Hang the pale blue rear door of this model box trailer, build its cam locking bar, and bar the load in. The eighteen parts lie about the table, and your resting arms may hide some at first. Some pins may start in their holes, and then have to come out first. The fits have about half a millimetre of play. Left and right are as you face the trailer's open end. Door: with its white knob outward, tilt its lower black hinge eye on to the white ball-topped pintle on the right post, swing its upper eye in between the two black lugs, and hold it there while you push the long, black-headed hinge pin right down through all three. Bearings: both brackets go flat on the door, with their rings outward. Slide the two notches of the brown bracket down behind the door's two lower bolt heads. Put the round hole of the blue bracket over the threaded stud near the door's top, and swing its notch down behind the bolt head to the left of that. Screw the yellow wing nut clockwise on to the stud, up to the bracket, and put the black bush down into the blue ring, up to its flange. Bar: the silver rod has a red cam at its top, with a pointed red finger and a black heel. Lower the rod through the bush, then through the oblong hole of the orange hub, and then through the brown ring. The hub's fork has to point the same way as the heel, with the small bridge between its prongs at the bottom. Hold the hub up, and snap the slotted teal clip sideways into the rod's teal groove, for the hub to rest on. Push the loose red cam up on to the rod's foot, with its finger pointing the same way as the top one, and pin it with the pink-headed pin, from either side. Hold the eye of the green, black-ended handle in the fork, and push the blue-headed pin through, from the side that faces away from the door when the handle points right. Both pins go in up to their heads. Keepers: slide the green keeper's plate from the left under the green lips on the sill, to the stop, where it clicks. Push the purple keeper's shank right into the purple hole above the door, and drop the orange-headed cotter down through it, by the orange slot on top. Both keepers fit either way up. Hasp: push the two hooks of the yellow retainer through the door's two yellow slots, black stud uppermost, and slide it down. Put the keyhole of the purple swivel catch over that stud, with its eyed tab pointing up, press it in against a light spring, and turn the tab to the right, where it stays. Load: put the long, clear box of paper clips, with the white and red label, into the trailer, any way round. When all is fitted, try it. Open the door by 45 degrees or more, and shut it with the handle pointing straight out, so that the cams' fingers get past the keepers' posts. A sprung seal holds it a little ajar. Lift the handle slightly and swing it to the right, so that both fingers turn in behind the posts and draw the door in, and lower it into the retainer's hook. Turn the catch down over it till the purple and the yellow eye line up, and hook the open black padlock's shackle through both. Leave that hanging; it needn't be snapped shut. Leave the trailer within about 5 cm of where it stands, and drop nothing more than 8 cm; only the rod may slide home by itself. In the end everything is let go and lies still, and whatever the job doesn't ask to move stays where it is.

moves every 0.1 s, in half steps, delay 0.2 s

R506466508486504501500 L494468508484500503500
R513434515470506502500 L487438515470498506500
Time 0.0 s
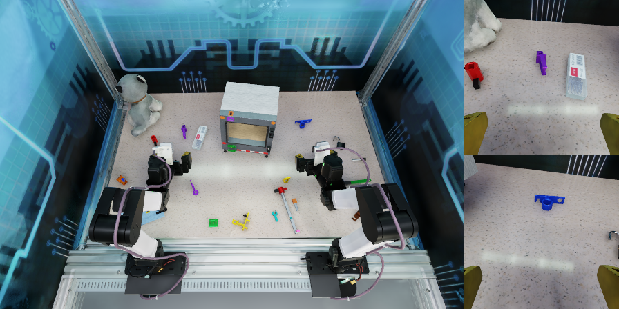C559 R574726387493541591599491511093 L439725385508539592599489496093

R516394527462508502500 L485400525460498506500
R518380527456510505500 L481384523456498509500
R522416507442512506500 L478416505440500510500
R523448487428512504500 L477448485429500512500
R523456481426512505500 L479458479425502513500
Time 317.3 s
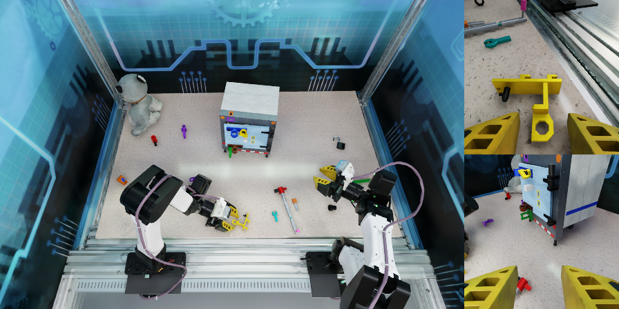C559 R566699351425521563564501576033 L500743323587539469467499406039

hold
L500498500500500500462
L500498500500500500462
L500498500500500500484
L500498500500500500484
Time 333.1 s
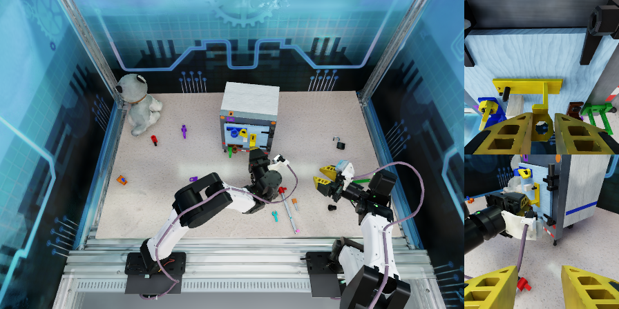C559 R566699351425522563565501576033 L513709381471502596501600498017

L500498506
L500498506
L500498506
L500498506
L498498504
hold
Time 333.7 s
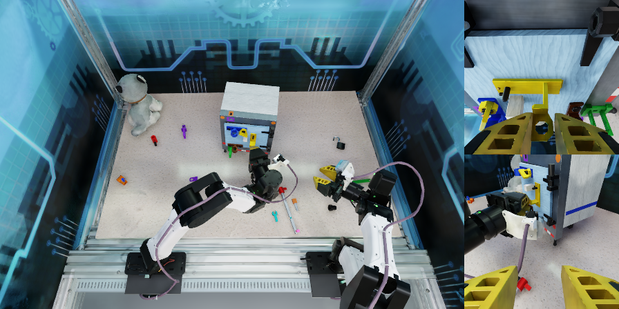C559 R566699351425522563565501576033 L513709382471502596501600498017

hold
hold
L502506500498498500490
L506510498
L506512496498496500490
L506518496
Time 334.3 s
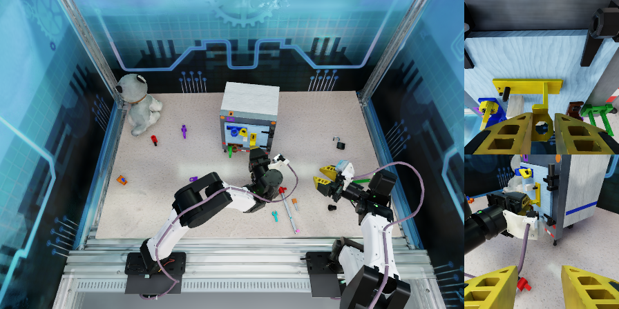C559 R566699351425522563565501576033 L513708382470503595501600498017

L506522496496498502490
L504524496
L504524496
L504520496498500502490
L504514496500500500490
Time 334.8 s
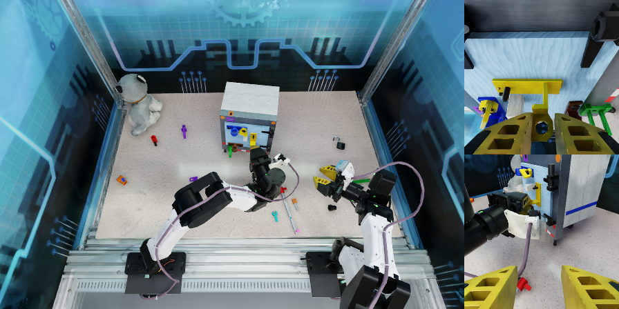C559 R566699351425522563565501576033 L513709382469503595502600497017

L504514496
L504514496
L504514496
L504514496
L504514496
L504514496
L504514496
L504512498
L502512498
L502512500
L502512500
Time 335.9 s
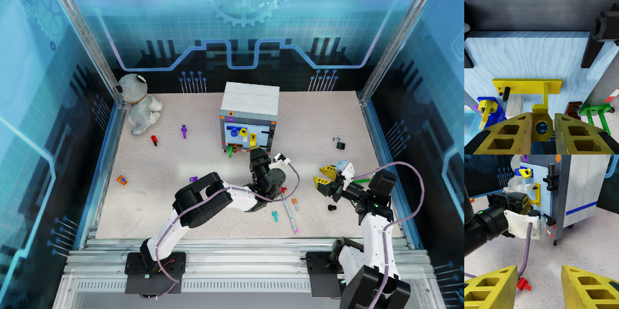C559 R566699351425522563565501576033 L513709382468503595503600498017

L502510500
L502510500
L502510500
L500510500
L500510500
L500510500
L500510500
L502510500
L502510500
L500510500
L500510500498498506490
L500512498498496508490
L498518498499496510490
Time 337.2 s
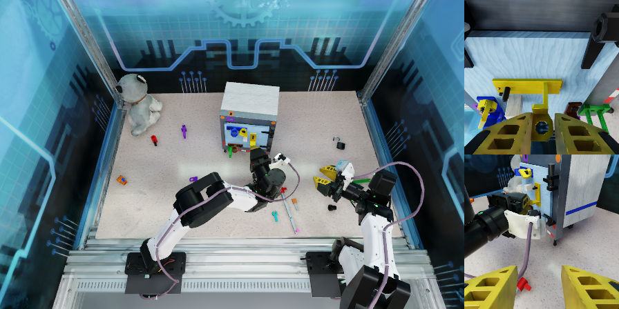C559 R566699351425522563565501576033 L513709382468503595504600499017

L496524498497498512490
L498526498495500512490
L500528498495500512490
L498530498493500512490
L496530500493500512490
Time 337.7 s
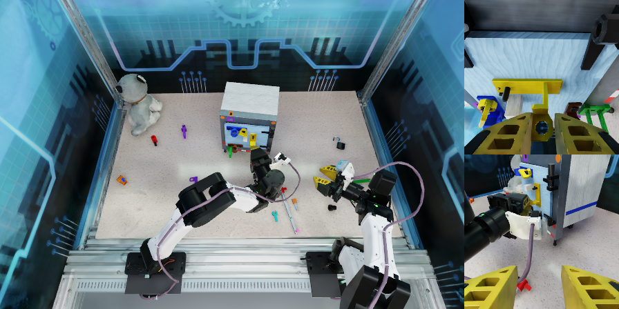C559 R566699351425522563565501576033 L513709382466501594504600500017

L498526500495500510490
L498520500496500508490
L500516500496500506490
L500512500
L500514500496500506490
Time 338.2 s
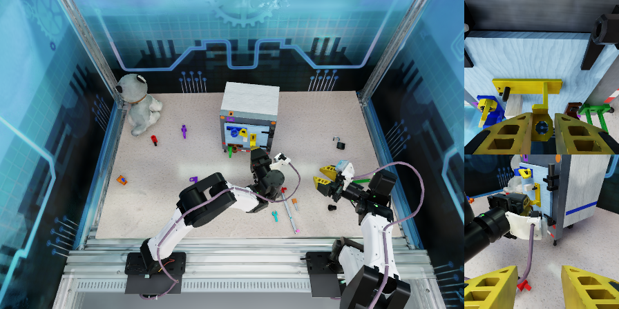C559 R566699351425522563565501576033 L513709382466501594504600501017

L500514500496500506490
L500514500
L500514500496500506490
L500514500496500506490
L500512500
L500514500496500506490
L500514500496500506490
L500514500
L498514500496500506490
L498514500496500506490
L500514500496500506490
L500514500496500506490
L500506500498500506490
L498500500498498506490
L498504498496498506490
L500506498496498506490
L498508500496498508490
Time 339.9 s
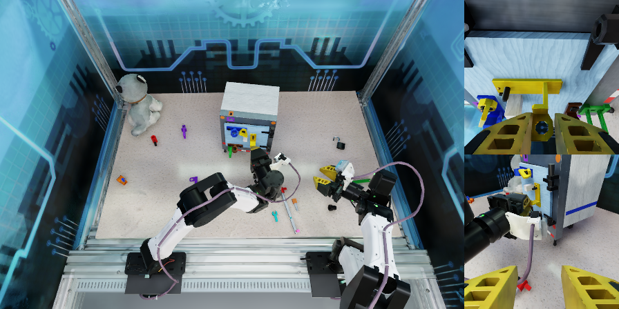C559 R566699351425522563565501576033 L513709382466501594504600501017

L498510500496498508490
L498512500495498510490
L498514498495500510490
L498514498495500510490
L498514500495500510490
L498514500495500510490
L498514500495500510490
L498514498495500510490
L498514498495500510490
L498514498495500510490
L498514500495500510490
L498514500495500510490
L498514500495500510490
L498514498495500510490
L498514498495500510490
L498514498495500510490
L498516498493498510490
L498516498493498510490
L498516498493498510490
L498516498493498510490
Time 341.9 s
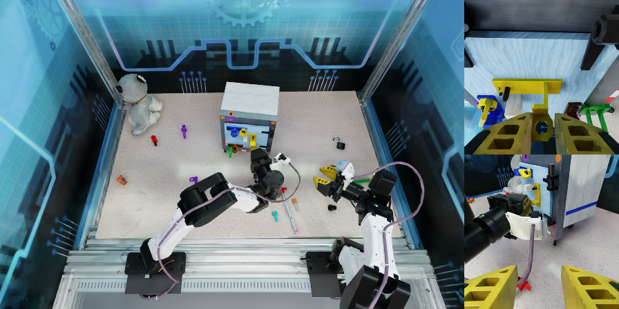C559 R566699351425522563565501576033 L514709382465501594504600501017

L498516498493498510490
L498518498493498510490
L498518498495498510490
L498516498494500508490
L498518498495500510490
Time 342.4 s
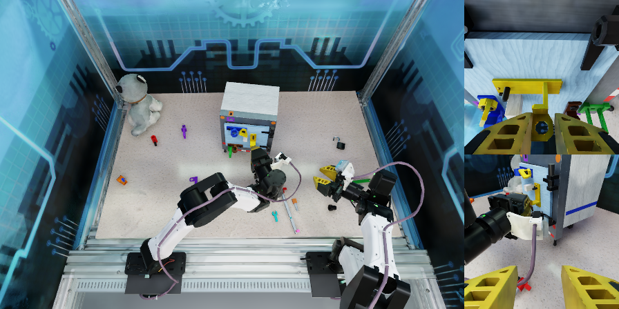C559 R566699351425522563565501576033 L514709382463501593504600500017

L496518498495500510490
L496518498493500510490
L496518498495500510490
L496518498495500510490
L496518498495500510490
L496518498495500510490
L496518498495500510490
L496518498495500510490
L498518498495500510490
L498518498495500510490
L492506500496500506490
L488494505500500502490
L488494505
L492494502500504504490
L492494502
L492494502500506502490
L492494504
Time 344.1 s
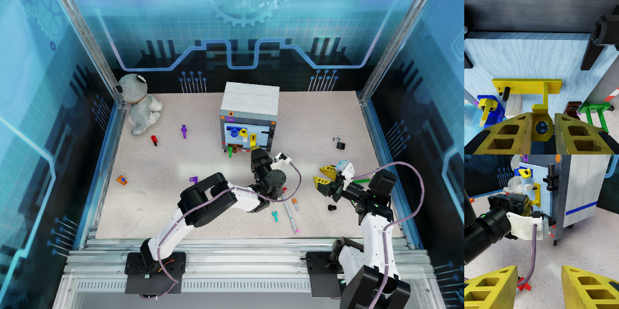C559 R566699351425522563565501576033 L514709382464501593504600500017

L494494504
L494492504
L494488502
L494488502
L494486502
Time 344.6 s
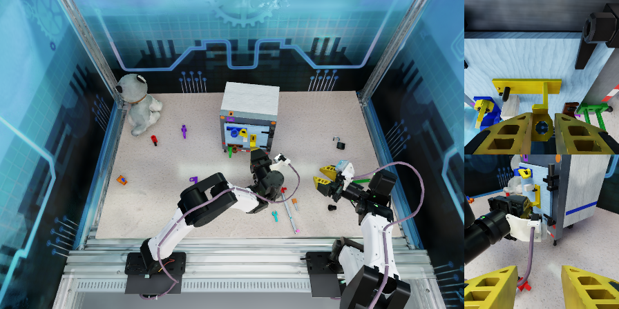C559 R566699351425522563565501576033 L513710382466501594503600500017

L496484502
L496484500
L496486500
L496486500
L496486500
L496486500
L496486500
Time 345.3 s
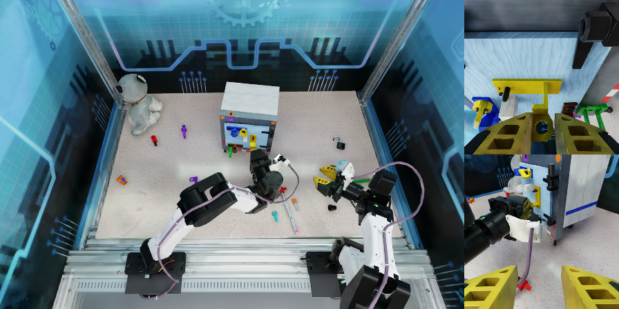C559 R566699351425522563565501576033 L513710382467501594502600500017

L496488500
L496488500
L496490500
L498490500
L498490500
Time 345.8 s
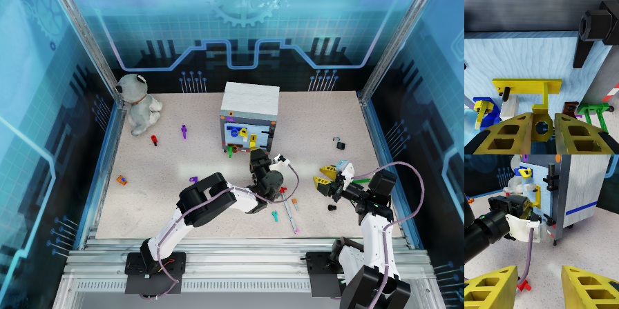C559 R566699351425522563565501576033 L513710382467501594501600499017

L498492500
L498496500
hold
hold
L500508498500496500490
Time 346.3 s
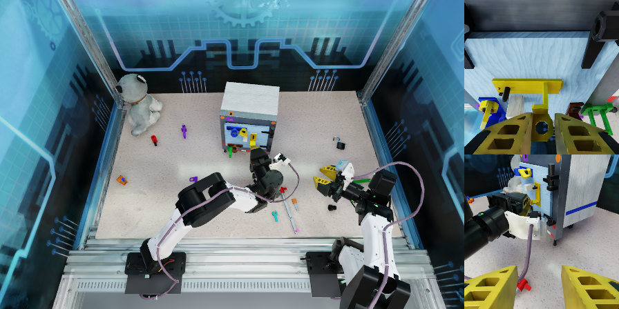C559 R566699351425522563565501576033 L513708382467501594501600500017

L504512496
L506516496
L506516496
L506518496498496502490
L506518494
L508516494498496500490
L508514496500494500490
L508514496
L508514496
L508514496
L508516496
L508516496
L506516496
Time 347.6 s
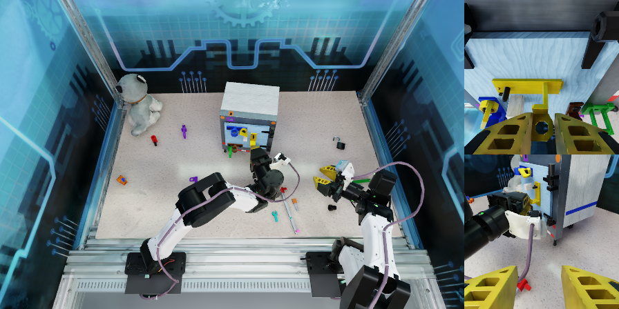C559 R566699351425522563565501576033 L513708382466501594501600500017

L504516496
L504514496
L504514498
L504512498
L504510498
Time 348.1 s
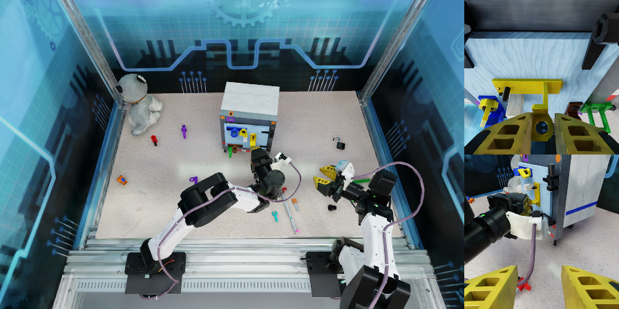C559 R566699351425522563565501576033 L514709381463501593503600501017

L504510498
L504510498
L502510498
L502508500
L500506500
L500506500
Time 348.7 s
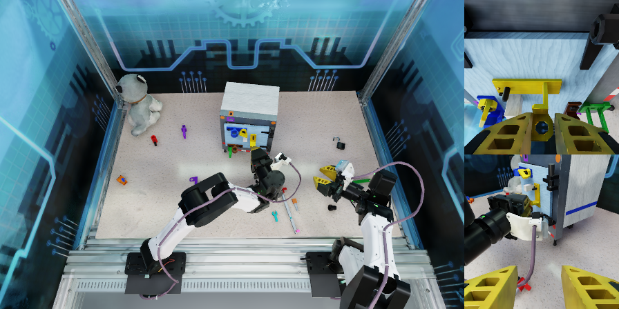C559 R566699351425522563565501576033 L514709381464501593503600501017

L500504500
L500504500
L500504500
L500504500
L500504500
L500504500
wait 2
L500506500496502504490
L498510500496500504490
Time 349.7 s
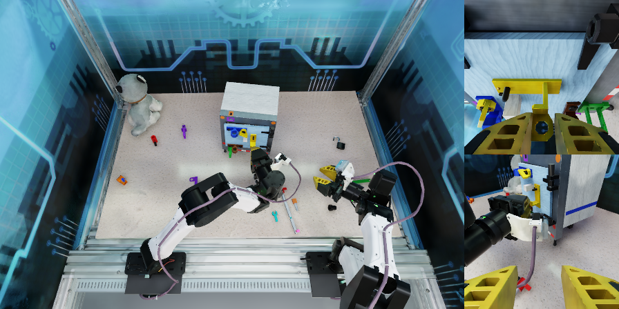C559 R566699351425522563565501576033 L514710381464501593502600500017

L498512498496500504490
L498510498496502504490
L498510498496502506490
L498510500496502506490
L498506500496500506490
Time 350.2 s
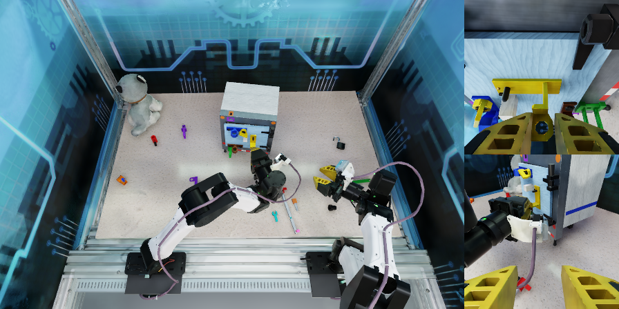C559 R566699351425522563565501576033 L514711381464501593503600500017

L498504500498500504490
L500504498
L500504498
L500506498496502506490
L498506500496500506490
L498506500496500506490
L498504500
hold
L500504498
L500504498
hold
L498504500
L498504500
L498504500
L500500498500500502536
L500496496502500498536
L498496496502498498527
L494494496502494496500
L492492496502494496500
L490492497504494496500
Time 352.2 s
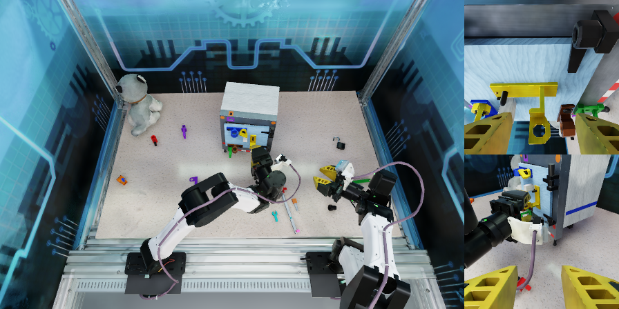C559 R566699351425522563565501576033 L514711382466502594501600499052

L490488497506494492500
L490488497506492492500
L490490497506492492500
L492492496504494494500
L492494498502494496500
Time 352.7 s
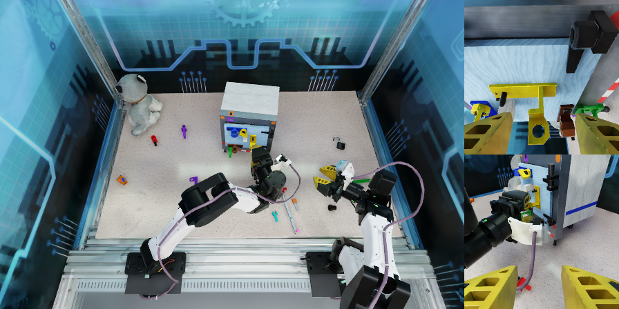C559 R566699351425522563565501576033 L515711382466501594502600499052

L494498498
L496498498
hold
hold
hold
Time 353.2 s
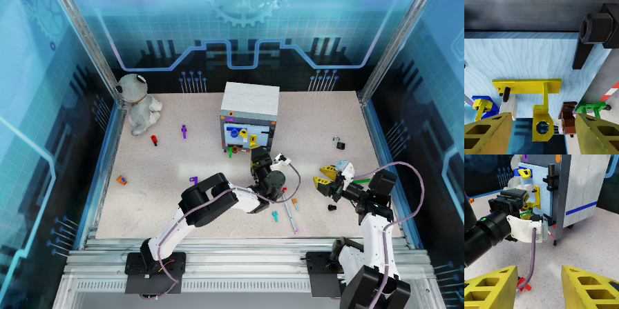C559 R566699351425522563565501576033 L514711381464501593503600500052

hold
hold
L506498492
L509498483
L512496473
L516496465
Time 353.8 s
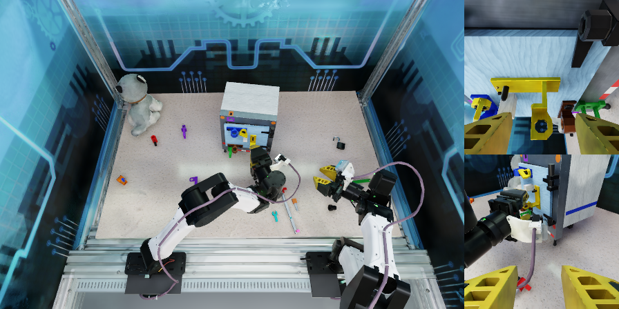C559 R566699351425522563565501576033 L513711381463501593503600500052

L497498452496512494484
L472500442491522491484
L442496443483528483492
L437482454478532471500
L444484461470528464500
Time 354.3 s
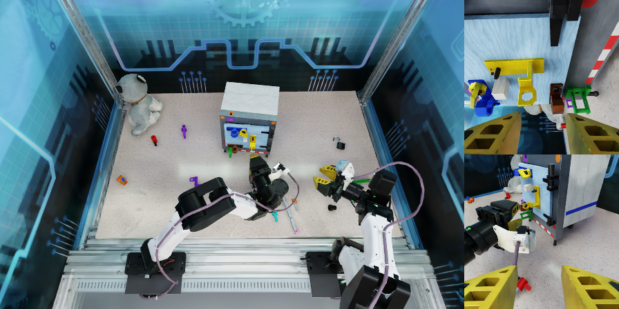C559 R566699351425522563565501576033 L511714373467504594501600496036

L446500461462524464500
L450516461454518467500
L443526459448514471500
L440528462446504473500
L435528460444498473500
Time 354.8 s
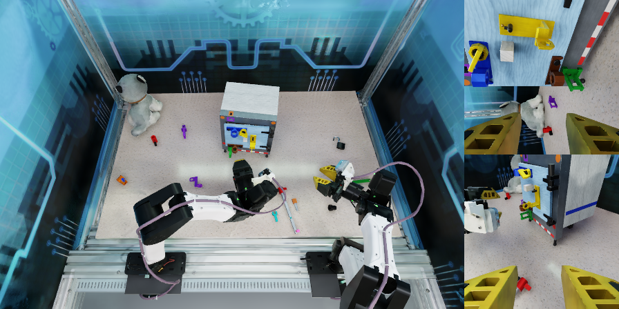C559 R566699351425522563565501576033 L501710365486529595521594474036

L437524460444492475500
L443516459446490473500
L450504461450484471500
L456496463452482471500
L458494463452478471500
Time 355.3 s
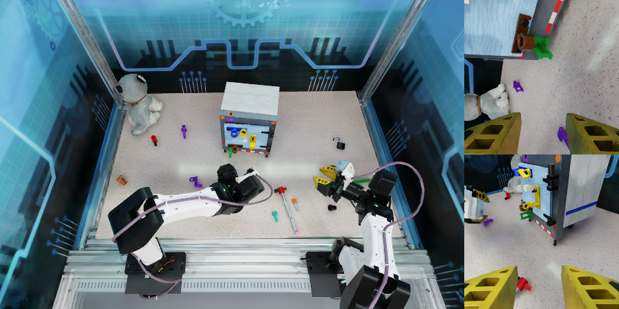C559 R566699351425522563565501576033 L489715359487559580535578448036

L458494463452474473500
L456494461454472475500
L458492461454470477500
L458492463457468479500
L460490464459464480500
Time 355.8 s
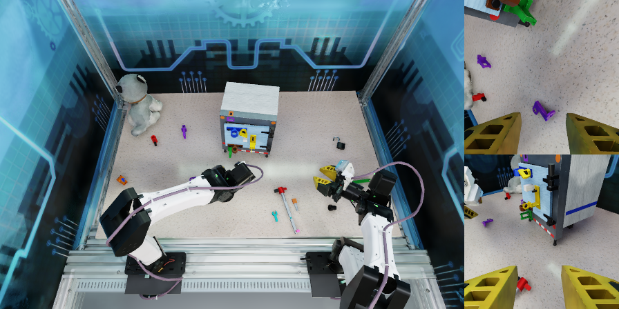C559 R566699351425522563565501576033 L481717355485580558555556438036

L462494468459464482500
L462500470457464485500
L462510476457462485500
L463518478455462487500
L465520484455464487500
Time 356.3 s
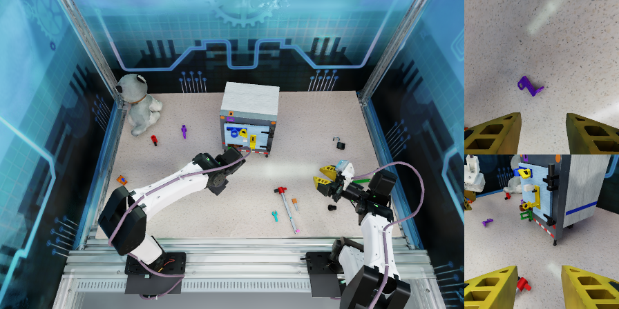C559 R566699351425522563565501576033 L475715353484592536575535444036

L469516488455464485500
L472514494457464483500
L472514496457464483500
L474516500459464482500
L476518503459464482500
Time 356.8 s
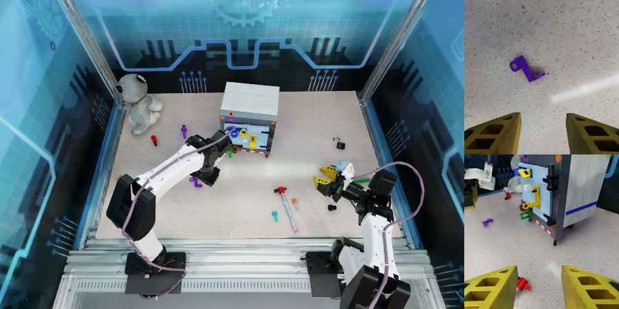C559 R566699351425522563565501576033 L468719355486598513589519458036

L476518507459464482500
L477518509459462480500
L477516509457462481500
L478516507457462481500
L482516503457462481500
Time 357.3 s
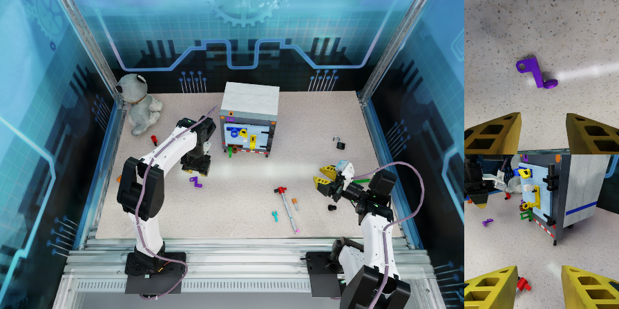C559 R566699351425522563565501576033 L461724363495599489599503483036

L486516497461466480500
L491510489465472484500
L501508476473484488500
L510508469479492489500
L512508465481496491500
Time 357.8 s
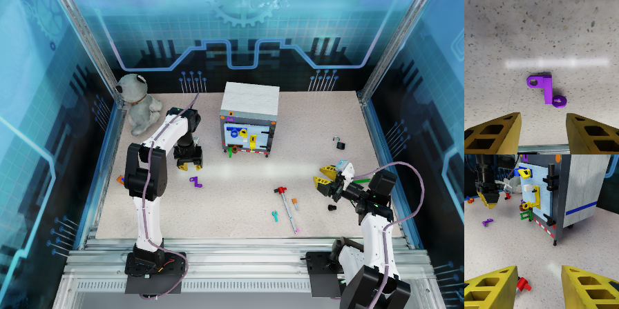C559 R566699351425522563565501576033 L457729368506597475600495503036

L510514465482496493500
L508520465482498495500
L508524465484498495500
L510526469486498495500
L508520473488498495500
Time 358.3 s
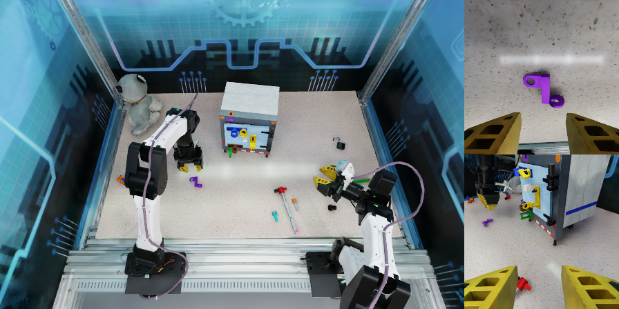C559 R566699351425522563565501576033 L457731367509595471600493506036

L509512481490500493500
L509508483490500493500
L509508481490500493500
L509508481490500495500
L509508481490500495500
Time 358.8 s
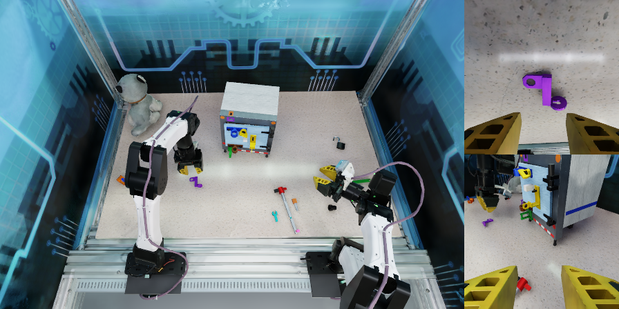C559 R566699351425522563565501576033 L457732366509595470599493507036

L507508482492500494500
L503506484492502496500
L501502490
L502498496
L500496496
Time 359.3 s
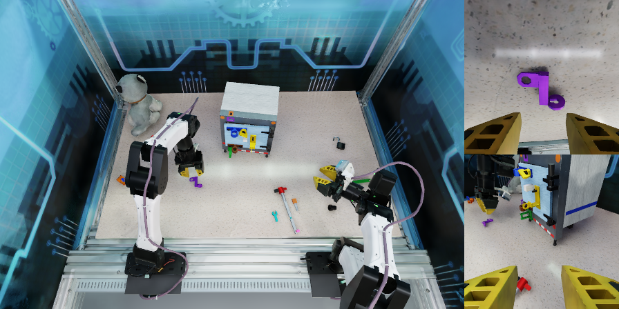C559 R566699351425522563565501576033 L458733364511594467599491508036

L498494498
L498494498
L498496498
L500496498
L500496500
hold
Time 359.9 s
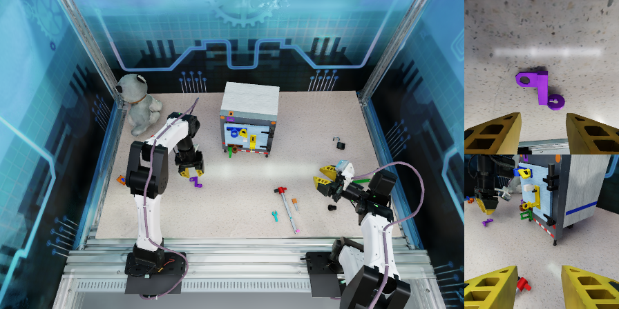C559 R566699351425522563565501576033 L459734364512593466599490508036

L498496502
L500498504
L500498504
hold
hold
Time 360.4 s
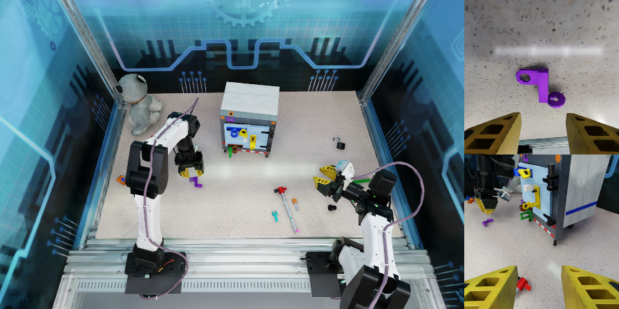C559 R566699351425522563565501576033 L458733363512593465599491507036

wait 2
L502516494
L504530492
L503538488500498500500
L505544490
L508540496
L510530503506496500500
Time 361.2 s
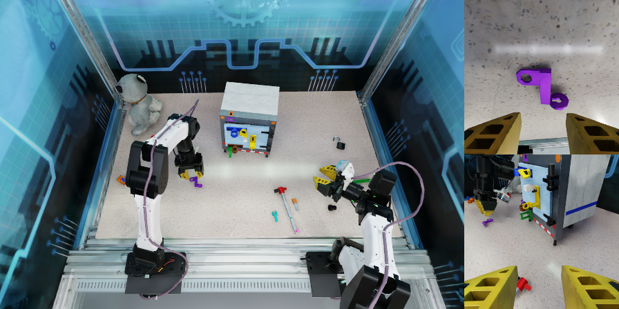C559 R566699351425522563565501576033 L458736361511592463599491508036

L510528503506496500500
L510530501506496500500
L510532497
L510532497
L510528499504496500500
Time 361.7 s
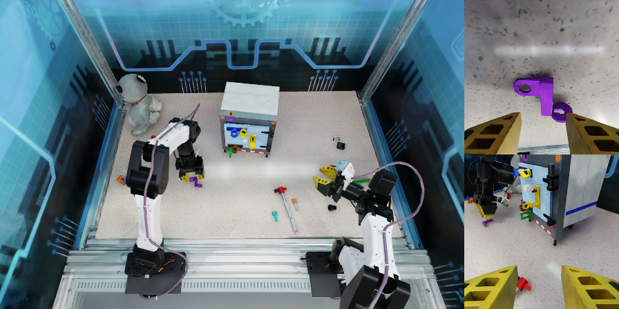C559 R566699351425522563565501576033 L458739361511593464599491507036

L508524502504496500500
L508520502
L506518502
L506516500
L506516500
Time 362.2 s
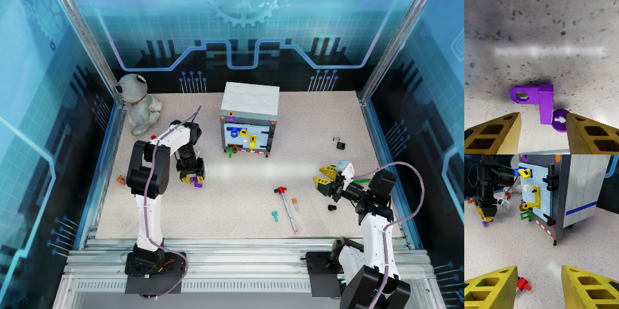C559 R566699351425522563565501576033 L459741360511593465599491507036

L506516500
L506512500
L504508502
L504504502
hold
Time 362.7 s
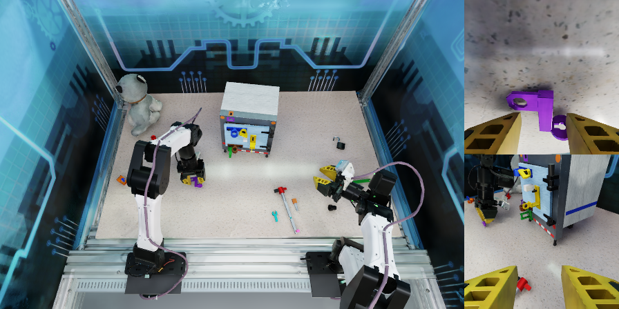C559 R566699351425522563565501576033 L459743360511593466599491508036

hold
hold
hold
hold
L500498498500500500464
L500498500500500500464
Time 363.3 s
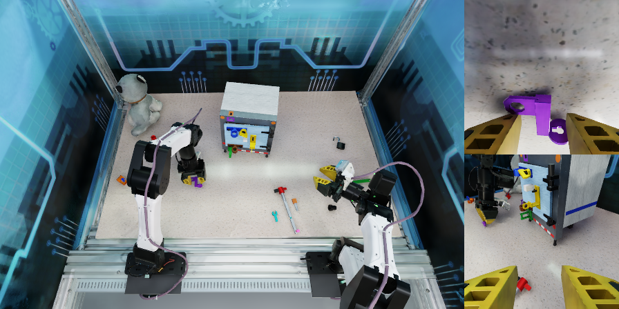C559 R566699351425522563565501576033 L460743361512593466599491509036

L500498500500500500486
L498498500500500500491
L498500500500500500491
L498500500500500500491
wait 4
L504476498500492500491
L508452498500486500491
L518452497500470500491
L526454496502458498491
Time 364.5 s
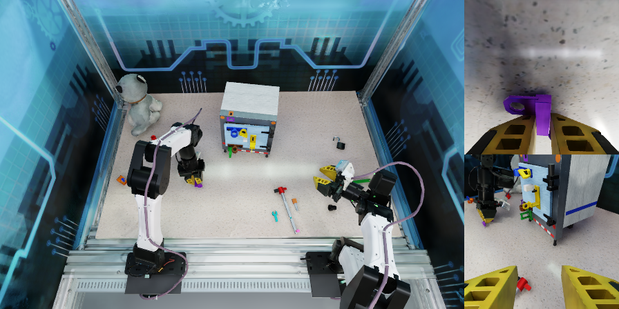C559 R566699351425522563565501576033 L460743360512593466599491510010

L532456500506450498491
L536460500506446498491
L538466506508444498491
L541472512510444497491
L541474514512444495491
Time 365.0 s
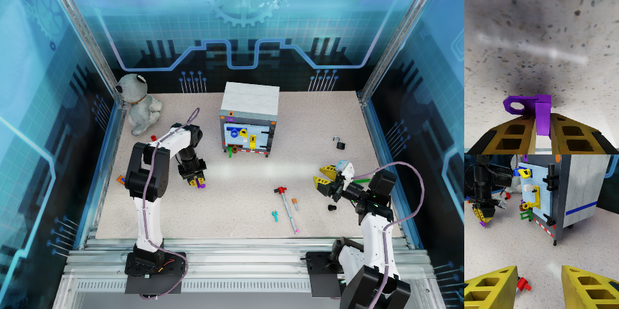C559 R566699351425522563565501576033 L463740358519592466594494534010

L541472516512442495491
L541472520514442495491
L541472522514442495491
L541472522514442495491
L541472522514442495491
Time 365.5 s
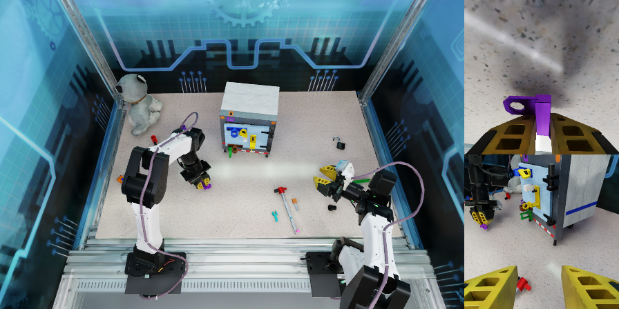C559 R566699351425522563565501576033 L470741356527593474576496565010

L542470524514440495491
L542470526514440495491
L542470526516440493491
L542470526516440493491
L540470528516440493491
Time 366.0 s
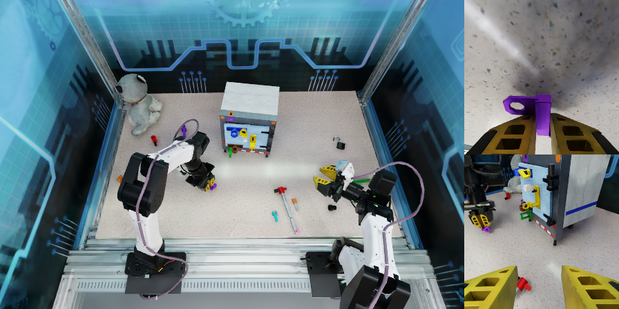C559 R566699351425522563565501576033 L475741355531594484553497585010

L540468532516440493491
L536478532516446495491
L530484532516452497491
L522488533516460497491
L514488535518472497491
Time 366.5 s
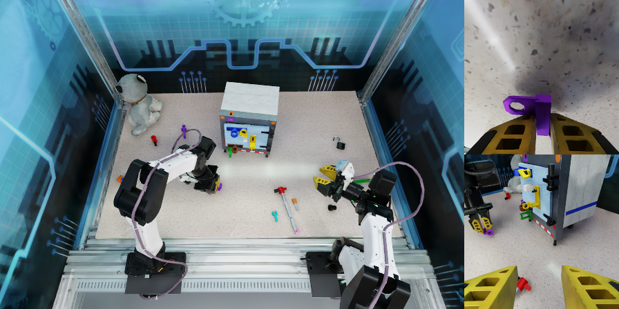C559 R566699351425522563565501576033 L483742353535594495522498598010

L510488535518482497491
L508492534518488497491
L506498530518492499491
L504502528516494501491
L502500526516496501491
